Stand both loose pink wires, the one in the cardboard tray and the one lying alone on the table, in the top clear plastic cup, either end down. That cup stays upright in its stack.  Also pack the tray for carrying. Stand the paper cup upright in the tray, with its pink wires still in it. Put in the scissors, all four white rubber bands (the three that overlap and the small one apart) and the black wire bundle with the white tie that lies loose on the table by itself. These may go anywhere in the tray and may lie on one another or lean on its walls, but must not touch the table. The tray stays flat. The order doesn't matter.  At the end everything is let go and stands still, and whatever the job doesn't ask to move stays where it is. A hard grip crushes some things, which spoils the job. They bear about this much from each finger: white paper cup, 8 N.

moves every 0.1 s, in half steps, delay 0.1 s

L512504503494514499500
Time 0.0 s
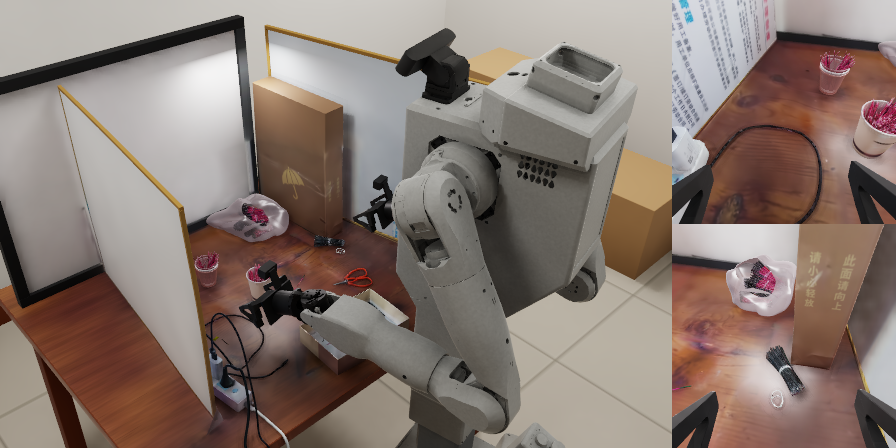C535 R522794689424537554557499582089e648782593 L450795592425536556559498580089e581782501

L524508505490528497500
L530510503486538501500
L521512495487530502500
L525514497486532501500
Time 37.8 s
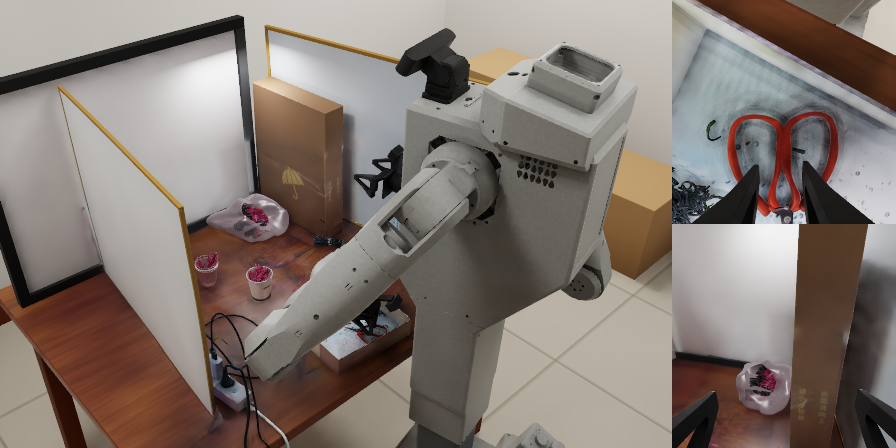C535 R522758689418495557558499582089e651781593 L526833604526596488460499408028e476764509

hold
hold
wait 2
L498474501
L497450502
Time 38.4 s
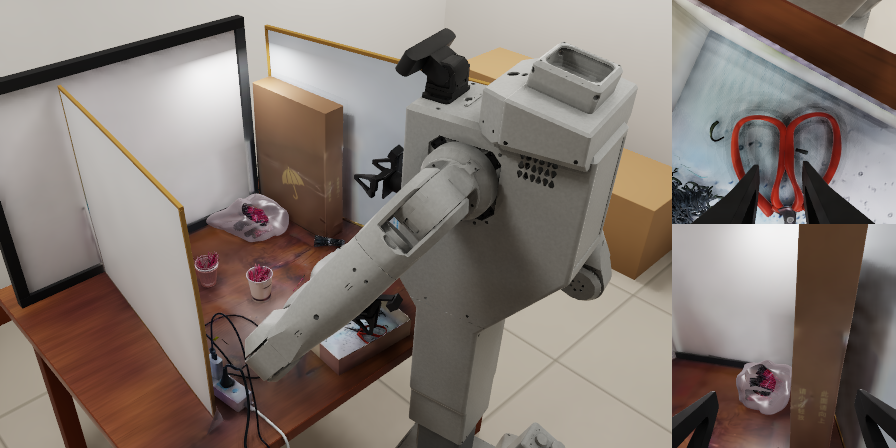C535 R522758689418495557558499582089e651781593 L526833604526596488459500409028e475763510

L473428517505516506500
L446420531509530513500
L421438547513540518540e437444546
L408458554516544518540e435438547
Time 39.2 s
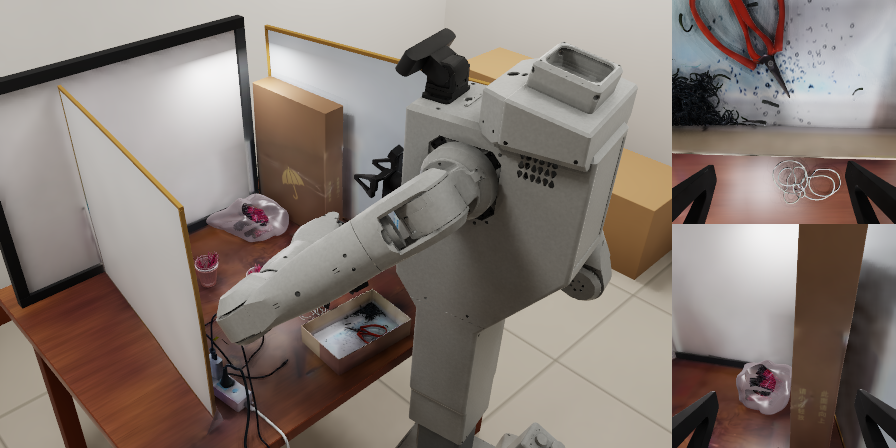C535 R522758689418495557558499582089e651781593 L501818619506600495420502440087e461750520

L421548535507534507500
L447552516504524505500
L476530508501512502500e492490513
L496510501e491488511
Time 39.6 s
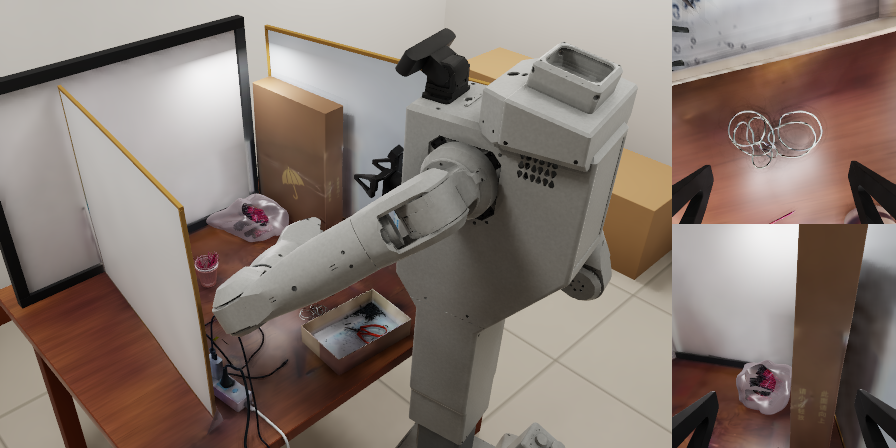C535 R522758689418495557558499582089e651781593 L486827625500600500409500459089e459747523

L506498501
L495490511
L498496504
hold
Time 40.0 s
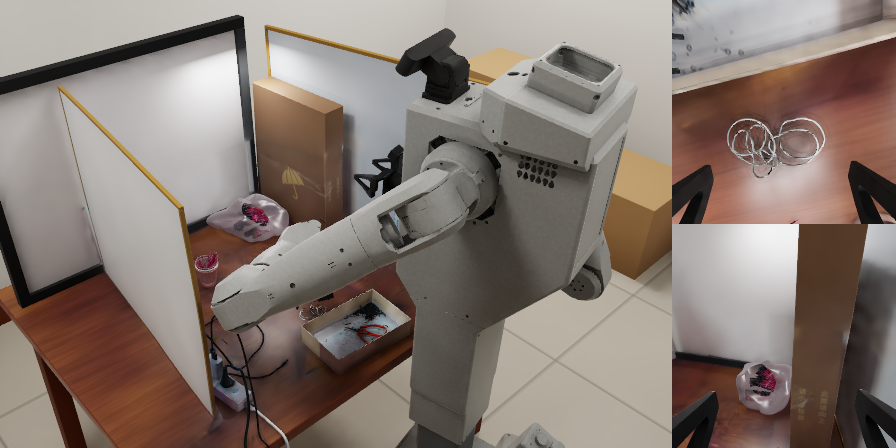C535 R522758689418495557558499582089e651781593 L486827626501600499408501460089e458746524

L503502498
hold
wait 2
L501514502500498500500
L504528502500496500500
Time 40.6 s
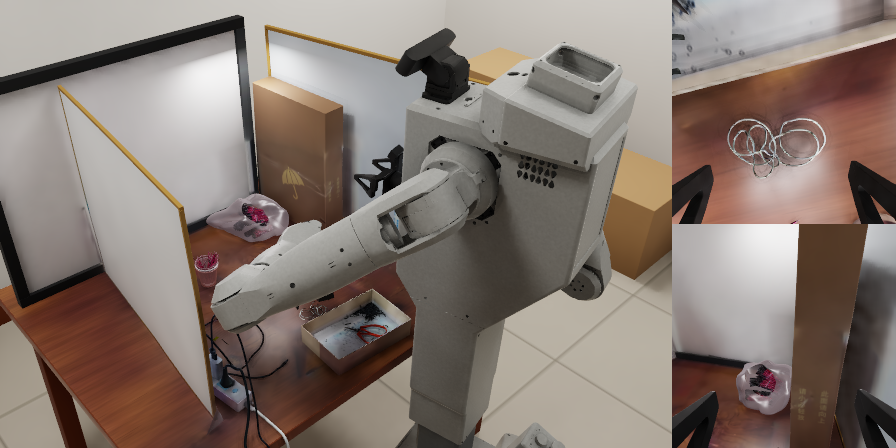C535 R522758689418495557558499582089e651781593 L486828626501600500408500460089e458747524

L504536502
L507538500
L506530498e500502510
L503520498e497496510
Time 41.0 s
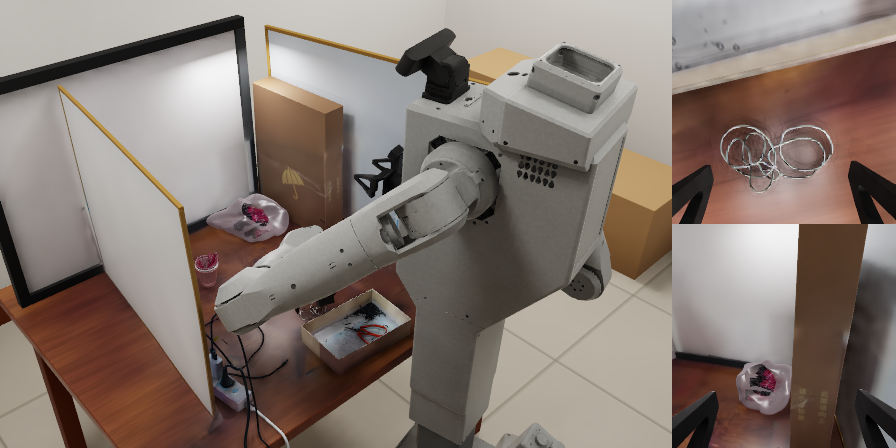C535 R522758689418495557558499582089e651781593 L488834626501600499409501459089e460748526

L500508500
L490496507
L492496506
hold
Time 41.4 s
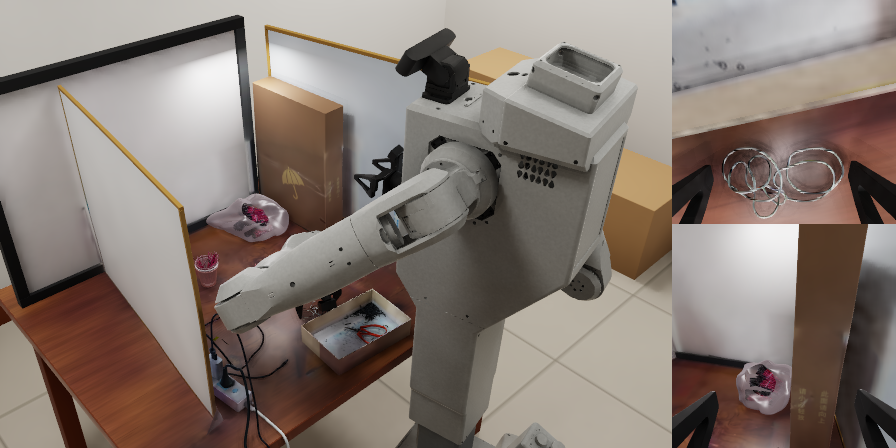C535 R522758689418495557558499582089e651781593 L488836625501600499409501459089e460748526

hold
hold
L498502504
L495506506
L495510506
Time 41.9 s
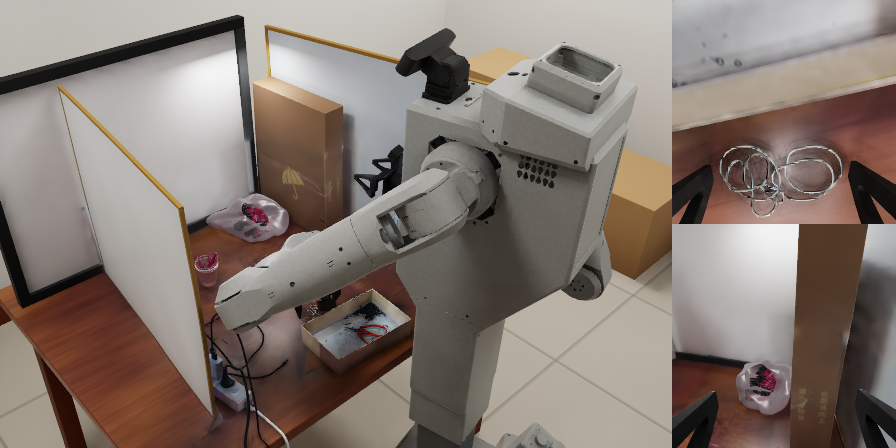C535 R522758689418495557558499582089e651781593 L487836626501600499409501459089e460748526

L498510504
L502510499
L502510499
L500508500
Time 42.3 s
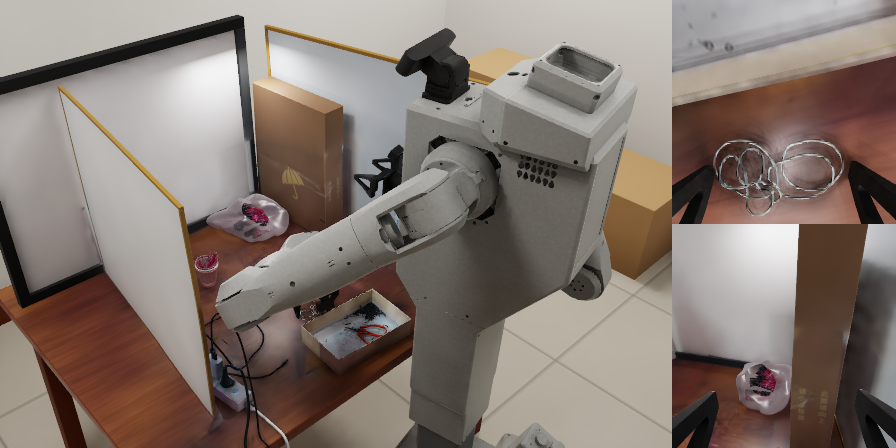C535 R522758689418495557558499582089e651781593 L486837627500600500409500458089e460749527

L500504500
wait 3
L500504500
L500504500500498500495
L500504500500498500495
